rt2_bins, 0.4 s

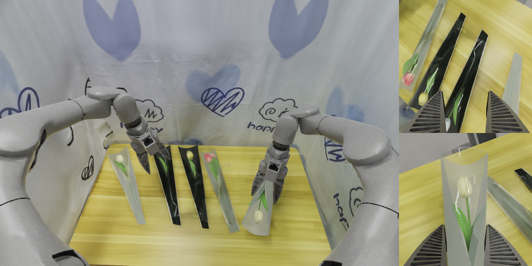R 460 -243 87, -27 10 -96, 39 92 -1, 80. L 552 191 163, 2 -22 -98, -61 77 -18, 88. Camera -51 -7 937, 71 3 -70, 4 -100 -1

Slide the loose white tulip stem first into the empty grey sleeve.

0 107 98 125 126 123 169 97 125 151 133 154 116 97 54
